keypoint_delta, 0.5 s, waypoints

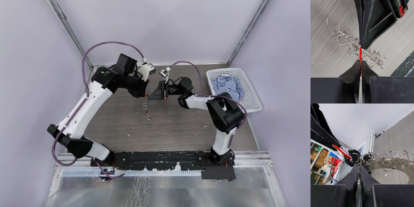R -45 624 397, -99 -12 -9, -16 77 62, 3. L -74 572 384, 52 78 35, 64 -8 -76, 3. Camera 856, -2 87 49, 100 3 0

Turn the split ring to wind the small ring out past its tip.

R503514499500501507501495499 L495503498490508494493510485
